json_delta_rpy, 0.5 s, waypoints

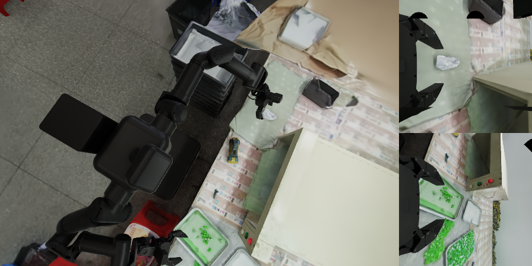R 369 -311 137, 78 23 -59, 27 -96 -2, 108. L 425 603 52, 50 -6 -86, -9 -100 1, 105. Camera 228 74 1249, -9 16 -98, 87 50 0

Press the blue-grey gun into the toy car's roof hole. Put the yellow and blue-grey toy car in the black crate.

{"right": {"position": {"x": 1.6, "y": 120.8, "z": -27.5}, "rotation": {"roll": 0.4, "pitch": -1.5, "yaw": -0.1}, "grip": 0.91}, "left": {"position": {"x": -27.1, "y": -61.7, "z": 66.2}, "rotation": {"roll": -1.5, "pitch": -12.7, "yaw": -22.3}, "grip": 0.99}}
